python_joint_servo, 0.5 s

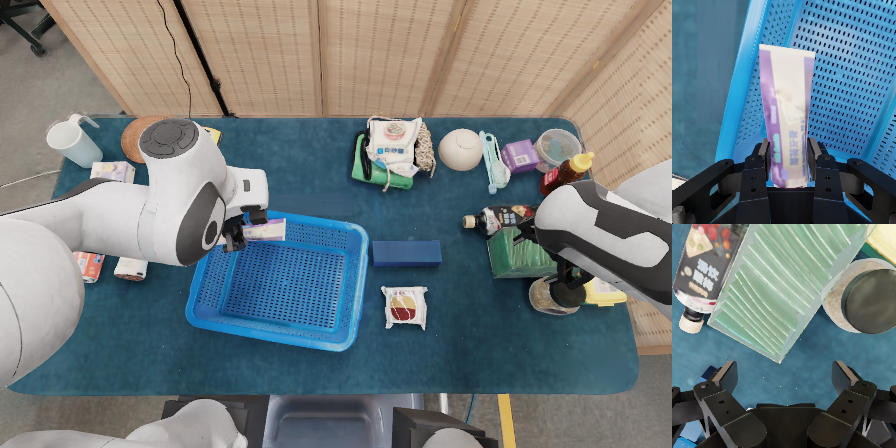R joints 1 -4 -21 -149 8 140 -20, 399 -372 144, -4 13 -99, -77 -63 -5, 84. L joints -2 -10 -3 -156 -2 146 27, 393 218 150, 0 -1 -100, -97 -25 1, 31. Camera 163 -5 839, 36 4 -93, 11 -99 0
right.servo_j([0.024, -0.068, -0.370, -2.595, 0.132, 2.444, -0.345])
right.gripper.move(0.084)
left.servo_j([-0.037, -0.182, -0.048, -2.729, -0.033, 2.544, 0.477])
left.gripper.move(0.031)

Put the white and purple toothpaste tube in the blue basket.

right.servo_j([-0.016, -0.126, -0.401, -2.641, 0.024, 2.450, -0.463])
right.gripper.move(0.085)
left.servo_j([-0.165, -0.370, -0.118, -2.885, -0.073, 2.501, 0.513])
left.gripper.move(0.000)
